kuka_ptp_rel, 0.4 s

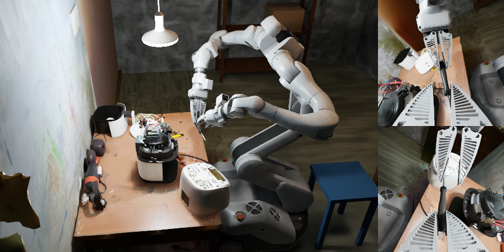R joints -10 -65 -52 -148 14 -40 49, 368 42 212, 15 64 -75, 87 27 41, 18. L joints 105 66 -49 -146 -21 18 -52, 351 131 246, 35 -64 -68, -90 -3 -43, 38. Camera 583 1626 1269, -9 -82 -56, -99 11 0

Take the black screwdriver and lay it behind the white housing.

R: GRIP(0.0)
L: PTP_REL {A1 2.40, A2 -2.44, A3 6.93, A4 -6.97, A5 2.64, A6 8.17, A7 12.45}
